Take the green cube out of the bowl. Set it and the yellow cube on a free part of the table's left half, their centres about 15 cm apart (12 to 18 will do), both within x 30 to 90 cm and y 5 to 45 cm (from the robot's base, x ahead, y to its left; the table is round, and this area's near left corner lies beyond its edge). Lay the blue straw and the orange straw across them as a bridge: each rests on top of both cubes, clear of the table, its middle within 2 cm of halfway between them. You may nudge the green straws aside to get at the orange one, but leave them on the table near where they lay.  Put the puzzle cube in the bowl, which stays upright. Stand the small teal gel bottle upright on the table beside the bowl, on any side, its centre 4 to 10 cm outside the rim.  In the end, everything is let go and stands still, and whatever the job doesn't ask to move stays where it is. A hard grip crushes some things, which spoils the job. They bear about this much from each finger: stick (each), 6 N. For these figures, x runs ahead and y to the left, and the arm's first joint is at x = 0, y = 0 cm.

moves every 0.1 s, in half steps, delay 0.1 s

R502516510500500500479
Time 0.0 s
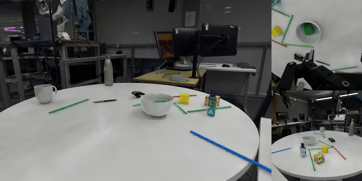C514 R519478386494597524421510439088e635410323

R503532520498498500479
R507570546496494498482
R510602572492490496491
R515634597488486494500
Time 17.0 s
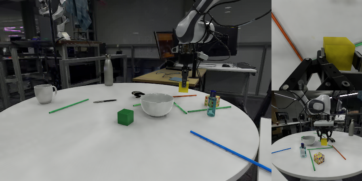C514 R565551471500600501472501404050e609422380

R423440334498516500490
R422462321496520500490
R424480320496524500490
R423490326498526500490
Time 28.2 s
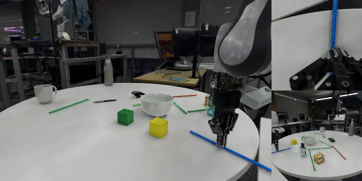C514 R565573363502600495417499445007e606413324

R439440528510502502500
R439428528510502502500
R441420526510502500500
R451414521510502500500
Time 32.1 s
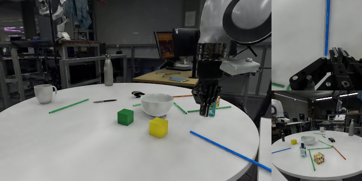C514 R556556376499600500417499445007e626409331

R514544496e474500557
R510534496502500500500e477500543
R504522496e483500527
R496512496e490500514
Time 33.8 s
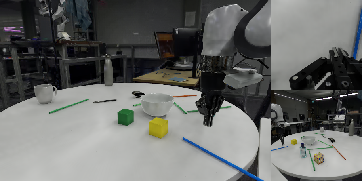C514 R559563375500600500417500445008e622409340

R478494443498500500514
R471492417500500500505
R467504405
R469514405
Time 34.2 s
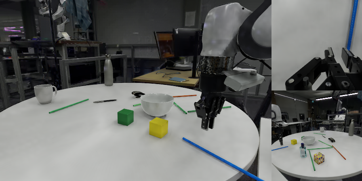C514 R556563368500600500417501444024e621409340

R480524433
R489532462
R496526484
R498518492
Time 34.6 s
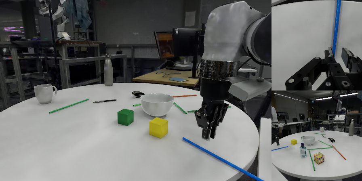C514 R553566359500600501418500443024e618409339

R496510494
R494502496
R492500496
R492498496
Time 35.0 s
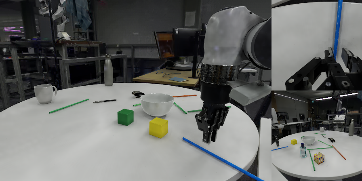C514 R554568358500600501417501444024e615409340

R492498498
R494498500
hold
R500500504
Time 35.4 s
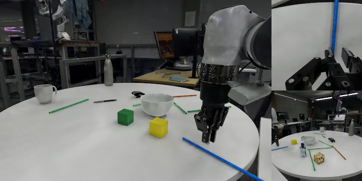C514 R553567357499600500417500445024e615409339

R502502504
R504502504
R504502502
hold
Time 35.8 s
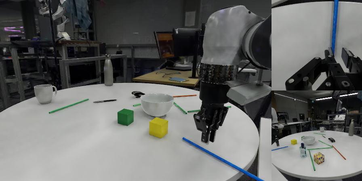C514 R553568358500600500417500445024e615409339

hold
hold
hold
R500512500
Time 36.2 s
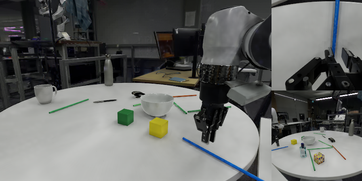C514 R553568358500600500417500444024e614409340

R500524498
R500536500
R496544500
R494542502
R494538502
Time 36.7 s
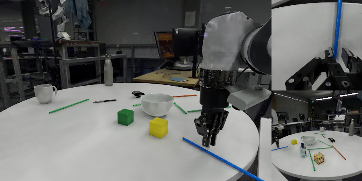C514 R553572358501600500417501444024e609410342

R492530500
R492522500
R494514502
R494510504
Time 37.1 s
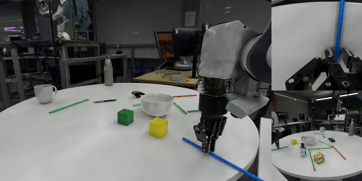C514 R553576357502600499418501443024e603412344

R496506504
R496504502
R496502500502502504484
R496504500502502504484
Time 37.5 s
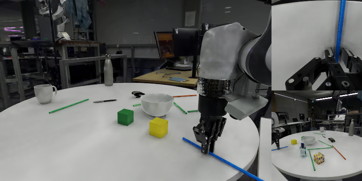C514 R553576358502600499418501443022e602413345

R496504500502502504486
hold
R502492498
R504482496
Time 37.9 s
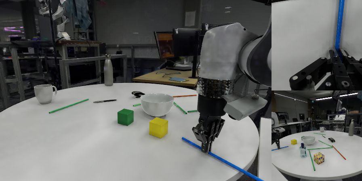C514 R552576358500600500417500444007e602413345

R504458496
R504436496
R506428498
R508426500
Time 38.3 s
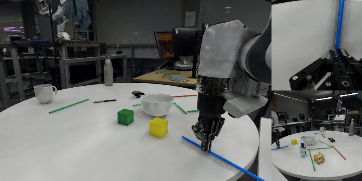C514 R551574358500600500416500445007e604412344

R512442500
R516460496
R518474495
R516482493
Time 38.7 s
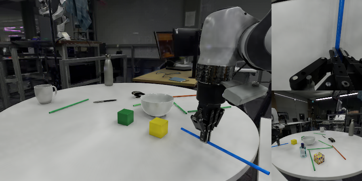C514 R551568359499600501416500445007e613410340

R514484492
R510486494
R506488498
R504492500
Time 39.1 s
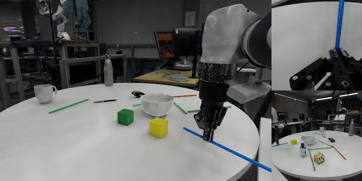C514 R552567358500600500417500444007e616409338

R502496502
hold
R498502502
R498504502
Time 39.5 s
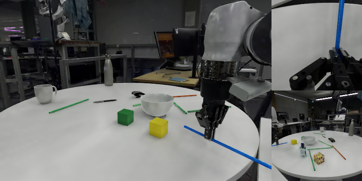C514 R553565357500600500417500444007e618409337

R498504502
R498504502
R498504502
R496504500
R496504500
R496504500
R496486500
R496470500
R473454517498498500500
R451442534500496500500
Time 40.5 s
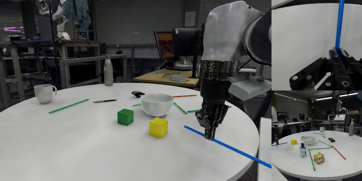C514 R553565358501600500417500444007e619409337

R414440565500490502500
R387444589500484502500
R369456608500478500500
R358472618500474498500
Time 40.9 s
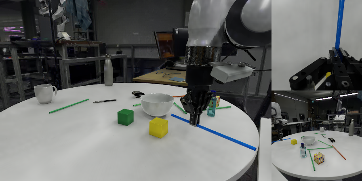C514 R541556365499600500420499440007e619409338

R350488619500472496500
R346500621500470494500
R344508621500472494500
R342514621500472494500
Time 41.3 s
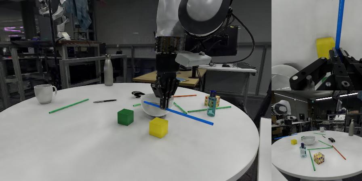C514 R521550381497600499429498430007e607411346

R358522612502478494500
R373530600502482494500
R408538575502486494500
R436542552502490494500
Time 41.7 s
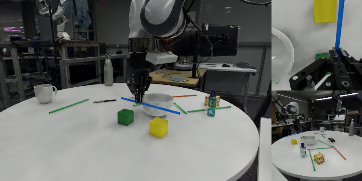C514 R501551395498600498437497423007e593418356

R463534533504494494500
R481520521504496496500
R492508516504498496500
R498502512
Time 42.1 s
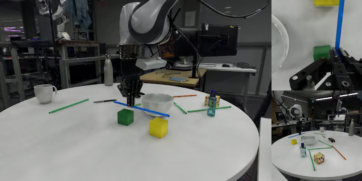C514 R495556399499600498439497421007e586423360

R500500510504498496500
R500500510504498496500
R500502508
R500502506
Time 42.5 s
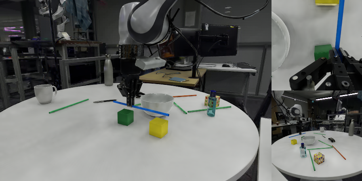C514 R495555400500600498439498420007e585424361

R498504502
R498504498
R498502496
hold
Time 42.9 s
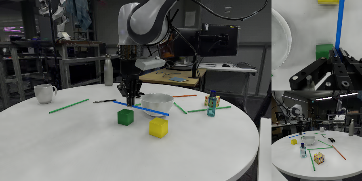C514 R495556401501600499440500420007e585424361

hold
hold
hold
hold
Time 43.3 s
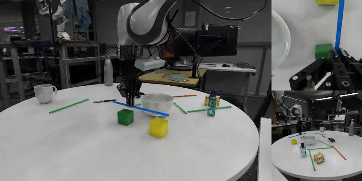C514 R495556400501600499440500420007e585424361

R504510500
R508522500500502500500
R508532500
R506540500
R502538500
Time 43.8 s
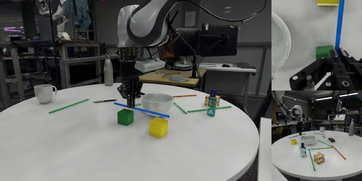C514 R496558401502600499439500421007e584425361

R498534502
R496526502502502506500
R496518502502502506500
R496512502502500506500
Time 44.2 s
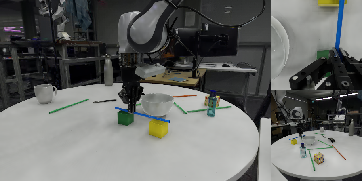C514 R497563401502600499438500421007e582426362

R496508500
R496506500
R498506500
R498506500502500504512
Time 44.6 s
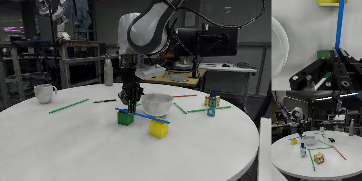C514 R496563401502600499438500421007e582427362

R498506500502500504512
R500494498502500504510
R502480498
R510452500
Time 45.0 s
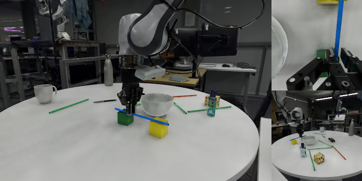C514 R496564401501600499438500421020e582427362

R518426501500502500500
R562412512500512500539
R607408521498524498539
R657418533498540498536
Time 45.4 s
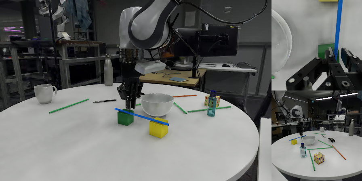C514 R497557403499600501436500423026e585424361

R687430536496552498527
R703442532494564500518
R705448528494572502510
R703454526496576502500
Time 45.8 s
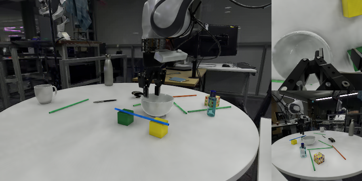C514 R520549413501600502419502441058e599416357

R697456526496580504500
R693458526498580504500
R691460528498578504500
R689464530500574504500
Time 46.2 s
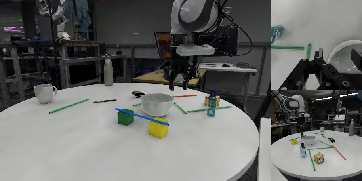C514 R549545421502600500403501478058e614410351

R689468532500568502500
R671480527500556502500
R651490521500544502500
R606502509500528502500
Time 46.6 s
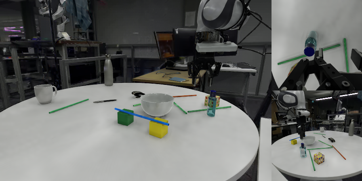C514 R575543428500600500401501511058e626409346

R568510502500518502500
R534508497502508500500
R516502496
R508498498
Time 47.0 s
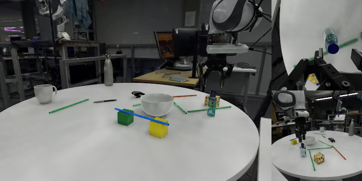C514 R586545429500600499402500521058e629409345

R506496498
R506494500
R506494498
R506494498
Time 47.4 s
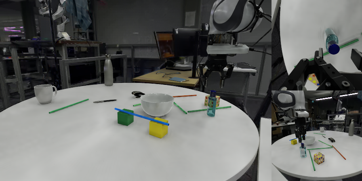C514 R586545429500600499402501521058e629409345

R504494498
R502494498
R500496498
R498496498
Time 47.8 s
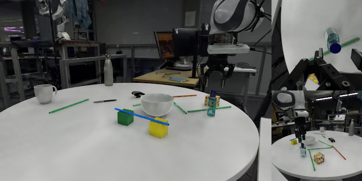C514 R587544429500600500402500521058e629408344

R498498498
hold
hold
hold
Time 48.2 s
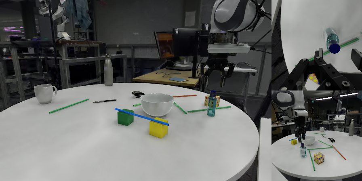C514 R587544429500600500402500521058e629408343

hold
R500518498
R500534498498498500500
R498558498498496500500
R498578500498494500500
R496580504498494500500
R494574504498494500500
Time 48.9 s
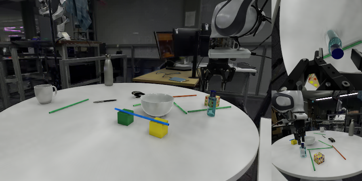C514 R587550428500600501402500520058e627409346

R492558506498494502500
R490546506
R490532506
R492522506
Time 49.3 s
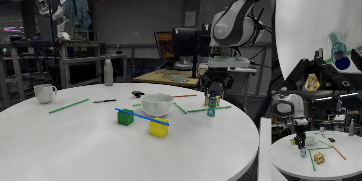C514 R588557428501600501402501519058e622410352

R492514506498498502460
R492512506498498502460
R490510506498498502460
R490510506498498502460
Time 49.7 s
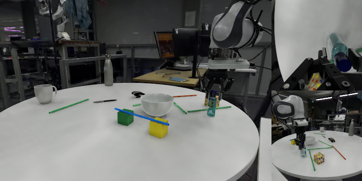C514 R588558428501600501402501519041e621410353

R492496506498498502464
R496482508498498500470
R498454506498498500470
R500424504498500500470
